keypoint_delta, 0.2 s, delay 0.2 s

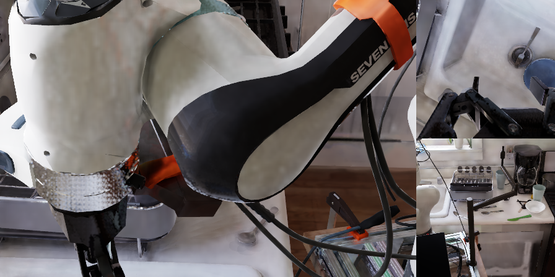R -119 439 406, -10 97 22, 39 24 -89, 75. Camera 669, 0 55 84, 100 0 0

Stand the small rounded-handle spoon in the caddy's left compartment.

R494476537563484523534489565
